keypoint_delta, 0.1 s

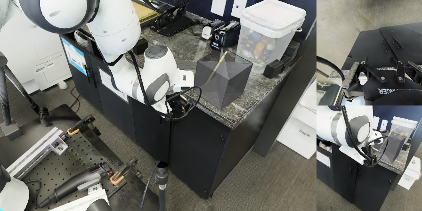R 87 703 672, 26 94 22, -63 0 78, 75. Camera 1055, 0 71 70, 100 0 0

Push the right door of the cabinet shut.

R476473485489507484474504497
